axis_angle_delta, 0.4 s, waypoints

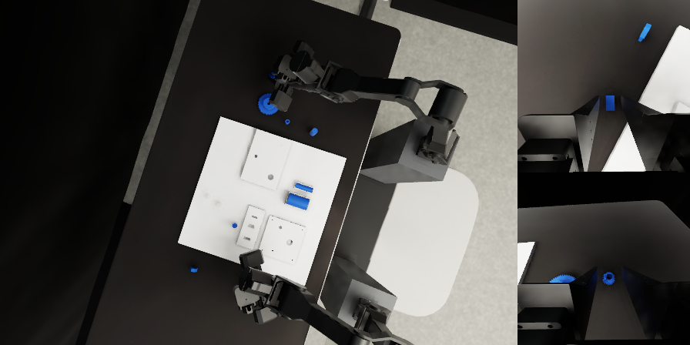R 500 -277 44, 74 -5 -67, -5 -100 1, 36. L 350 301 31, 43 31 -85, 59 -80 1, 32. Camera 414 40 1196, 2 -4 -100, -93 -38 0

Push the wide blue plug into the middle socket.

right position: 0.0 0.0 0.0; rotation: -0.31 0.61 0.73 0.1; gripper: 3.5
left position: 0.0 0.0 -0.4; rotation: 0.81 -0.55 -0.21 0.1; gripper: 0.1
